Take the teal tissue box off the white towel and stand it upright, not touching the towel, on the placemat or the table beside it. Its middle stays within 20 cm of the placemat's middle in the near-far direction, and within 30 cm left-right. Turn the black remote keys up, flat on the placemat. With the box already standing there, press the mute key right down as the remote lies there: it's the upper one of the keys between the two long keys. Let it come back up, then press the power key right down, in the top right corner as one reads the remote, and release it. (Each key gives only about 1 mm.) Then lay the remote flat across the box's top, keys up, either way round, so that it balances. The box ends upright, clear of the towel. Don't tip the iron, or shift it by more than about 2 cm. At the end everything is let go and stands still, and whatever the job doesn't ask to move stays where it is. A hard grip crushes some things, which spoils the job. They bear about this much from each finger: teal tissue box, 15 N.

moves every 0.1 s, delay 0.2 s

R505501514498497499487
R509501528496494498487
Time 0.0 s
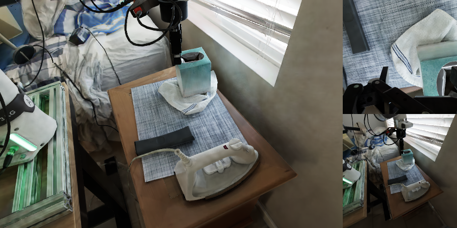C548 R496587383495600491500509600087e420444350

R512502536495493498489
R515503544494492498485
R516504544493492498487
R517504540492493498489
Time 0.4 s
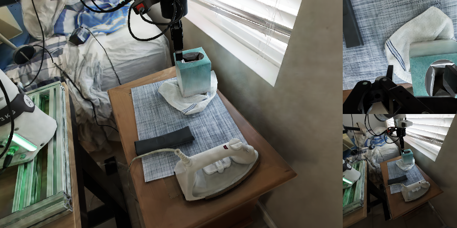C548 R498587392499599489493511599072e421446353

R515503528493496499500
R514503523494497499487
R513502519495497499487
R511501517495497499489
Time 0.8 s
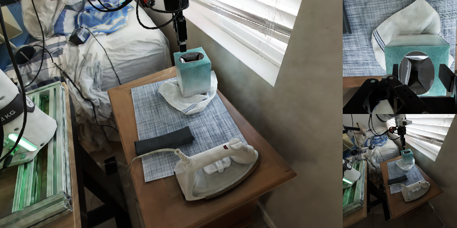C548 R501588402502599484487516598058e424449359

R509500516495497500500
R508500515495498500500
R507499513496498500500
R507500511496499499500
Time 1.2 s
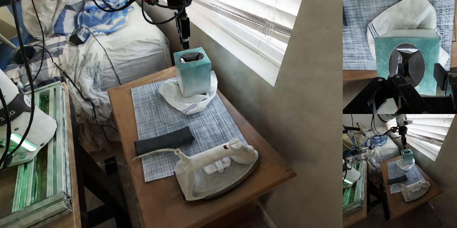C548 R503588407503598482483518597047e426451362

R506500510496499499500
R506500510496499499500
R505499508496499500500
R504499506497500500500
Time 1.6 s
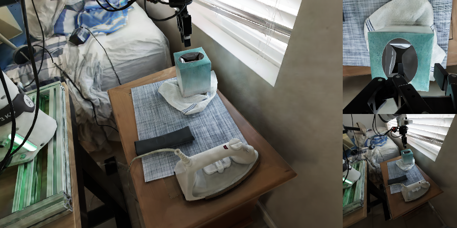C548 R504589410504598480481520596047e427453364

R504499503
R503499501
R502498500
R502498500
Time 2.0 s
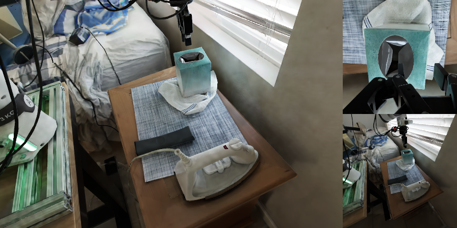C548 R505589411504598480481520596047e428454364

R502498501
R501499501
hold
hold
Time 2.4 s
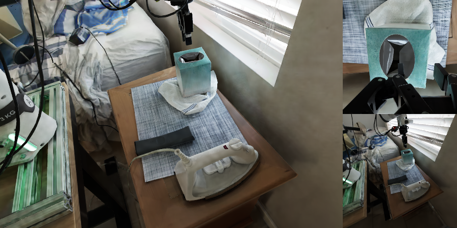C548 R505588411504598478481522596047e428454365

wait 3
R500512500
R501524500
R501532500
R503536502
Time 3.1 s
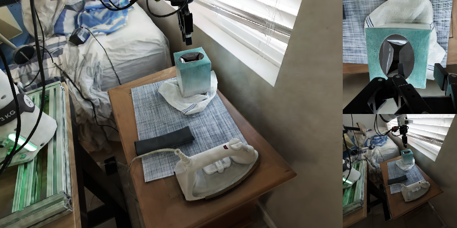C548 R505591411503597477481523595047e429456366

R504532503
R505527503
R506521503
R506517502
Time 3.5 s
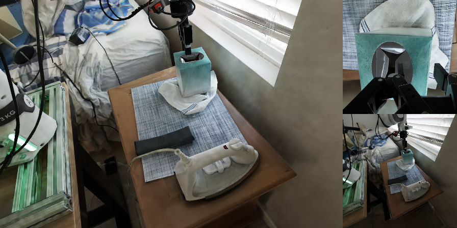C548 R504600411503597477481524595047e432459369

R506511502
R506506501
R506502501501500498480
R506501501502500498480
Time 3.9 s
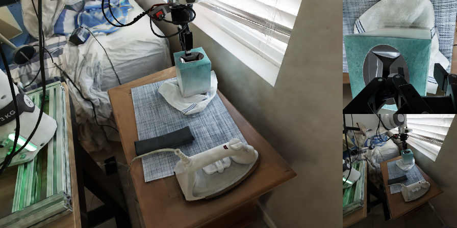C548 R504604411503597477481524595047e434461370

R505500500502500498482
R504501499501500499492
R502501498
hold
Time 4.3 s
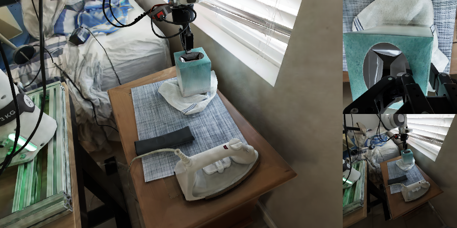C548 R506603412504597478482523596027e434462370

hold
hold
hold
hold
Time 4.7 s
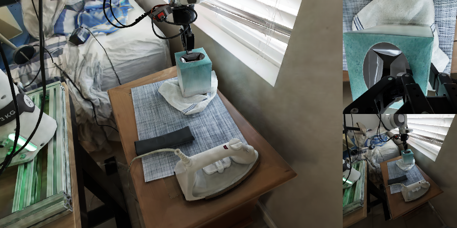C548 R506603411504597478482523596027e434461370

hold
R499497500
R499493500
R499484500
R499476500
R495468499
R491463497
R477467493
R464474489
R451482485499498502500
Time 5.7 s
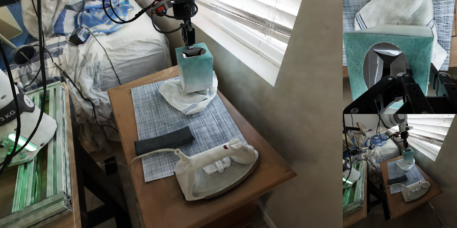C548 R506597412506597478482522596027e431458368

R444486483
R450488485
R450488485
R450489485501499499500
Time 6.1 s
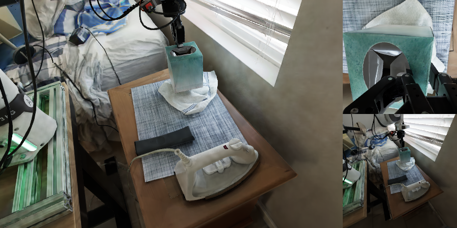C548 R495596409504597477480523595027e426453366

R451489485
R448489485
R447488485501499499500
R449488486
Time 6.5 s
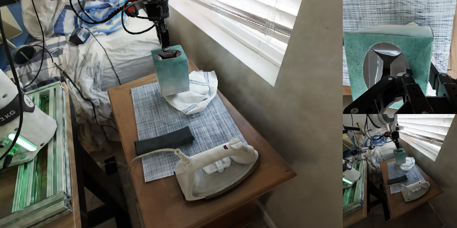C548 R482596406504597477479523595027e420449362

R448488486
R448489485501499498500
R451489486
R451492486501499498500
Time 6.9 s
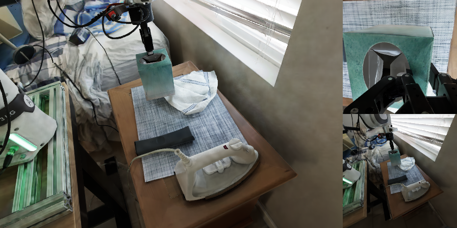C548 R467595402504597477477523595027e413444358

R454494486
R463494489
R471500491501499499500
R479504493
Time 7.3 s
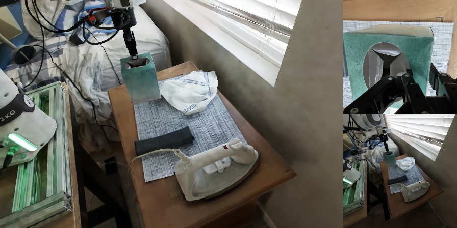C548 R455596399504597477476523594027e409442355

R483507494
R488504496
R491506498
R494507500
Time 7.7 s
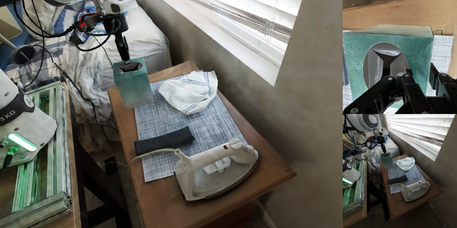C548 R451598397505597478475523594027e408441355

R495509501
R496510501
R497510501
R497510501
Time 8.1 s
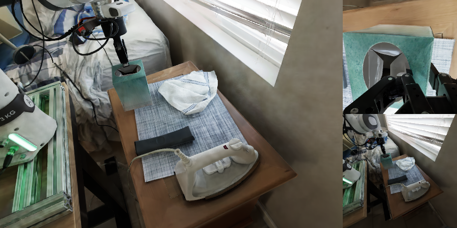C548 R450601397505597478475522594027e409442356

R498508501
R499505501
R501502501
R502500502
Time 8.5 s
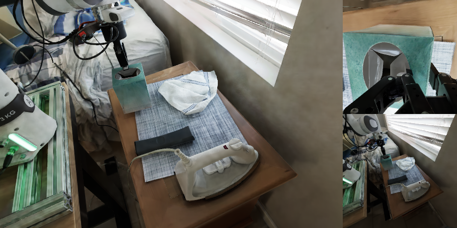C548 R448604397505597478475522594027e410443358

R502499502
R502499502
R502499502
R502499501
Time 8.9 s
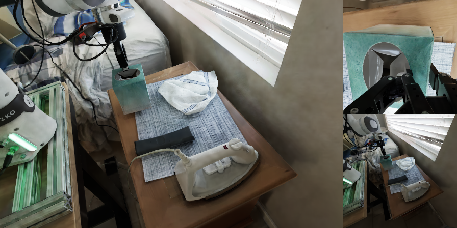C548 R449604397505597478475522594027e411443358

R501499501
hold
hold
hold
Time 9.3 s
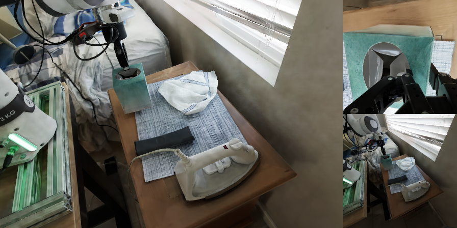C548 R449604397506597478476523594027e411444359

R500505499
R500511499
R500514499
R500516500
R500516501
R500514502
R500510502
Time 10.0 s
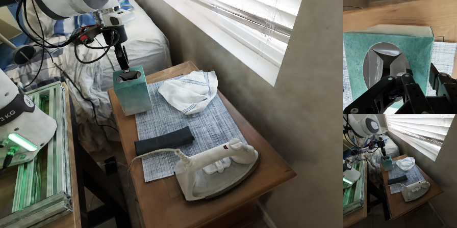C548 R449607397506597478476523594027e413445361

R501507502
R501504502501500500520
R501504502501500500520
R501504501501500500518
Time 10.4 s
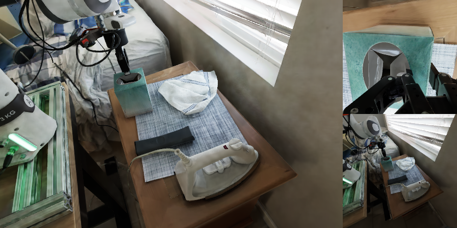C548 R448609397506597478476523594029e414446362

R501503501501500500510
R500502501
hold
hold
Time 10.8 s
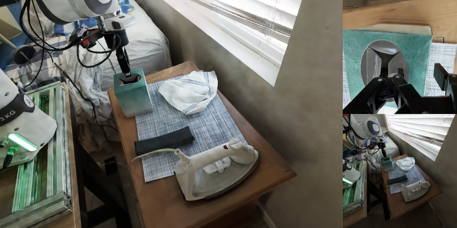C548 R449610397506597478476522594047e414446363

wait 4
R500487502
R499474504
R498459506
R495447506
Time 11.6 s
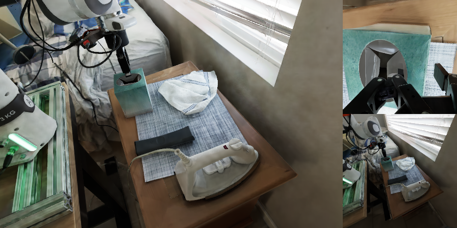C548 R449608398506598479476522595048e412445361

R497454488501499501506
R499466469503499502506
R500480452505499503505
R500488442506499504506
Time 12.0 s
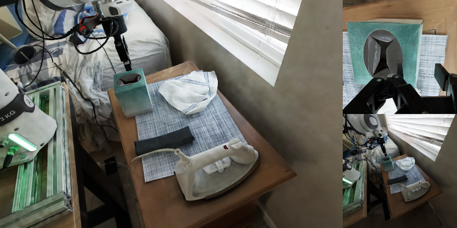C548 R451598398507598481477520595054e408441354

R501491441508499504506
R500491444509499504505
R500491446509499503506
R500491448510499502506
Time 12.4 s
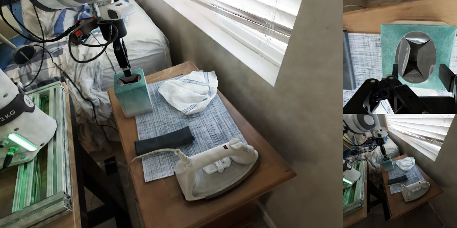C548 R453597384504599485477515596060e405439346

R500491450510499502505
R499496450509499502505
R499500450509499502505
R498504452508499501500
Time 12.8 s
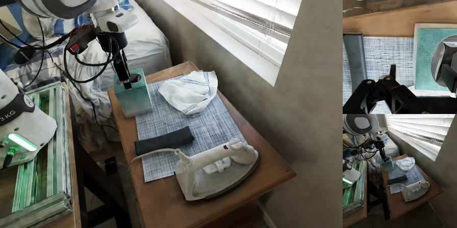C548 R456597368501600494477506597069e403437338

R498511454506499501500
R498517456504499500500
R498522459503499500500
R497528461
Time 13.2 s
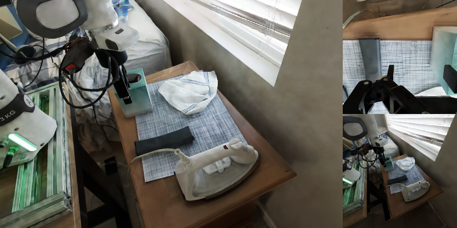C548 R457599354500600499477501597071e406438335

R498533461
R498534461e555519505
R497529467e547517499
R497526472
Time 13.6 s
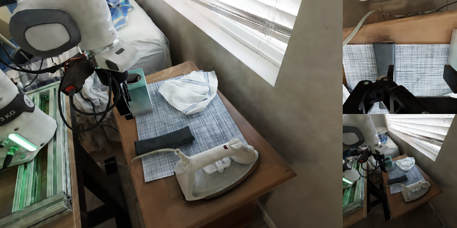C548 R457605346501600499477501597071e414440337

R499521479
R502518484
R502515485
R502513487
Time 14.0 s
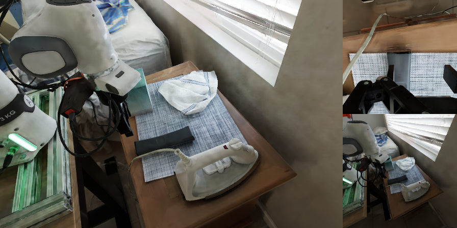C548 R456612338500600500477500597071e425444336

R502511488
R502509490
R501508490
R501508491
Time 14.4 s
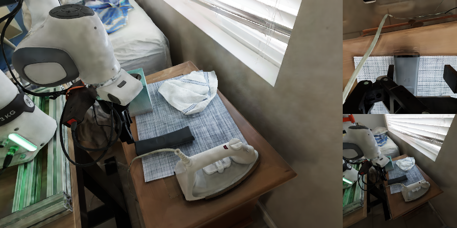C548 R457616335500600500478500598071e430448335

R501507491
R501506493
R501504495
R501502496
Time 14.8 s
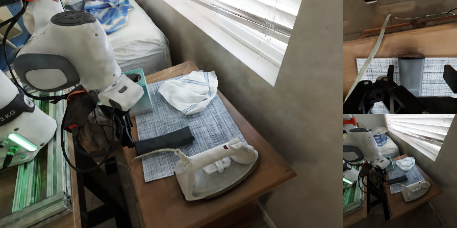C548 R457617333500600500478500598071e433449335

R500501497
R500500497
R500500498
hold
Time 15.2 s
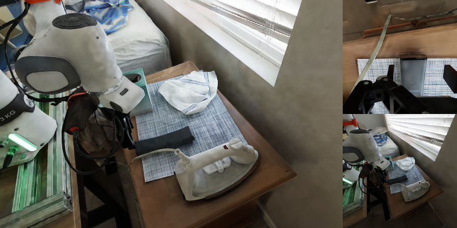C548 R457618332500600500477500597071e434450334

hold
hold
hold
hold
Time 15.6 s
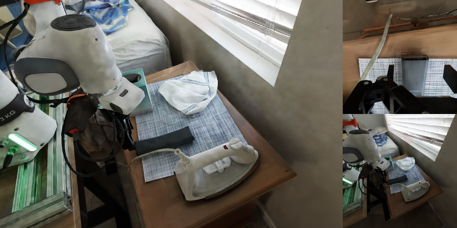C548 R457618332500600500476500597071e434450333

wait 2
R499513500
R499526500
R499534500
R499539500
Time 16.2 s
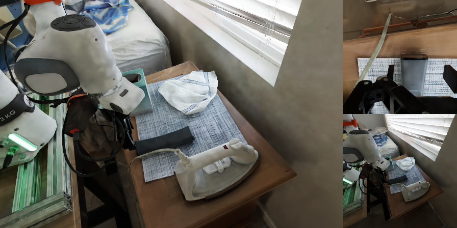C548 R457620332501600501476500597071e438453333

R500535499
R501530499
R502524499
R503519500
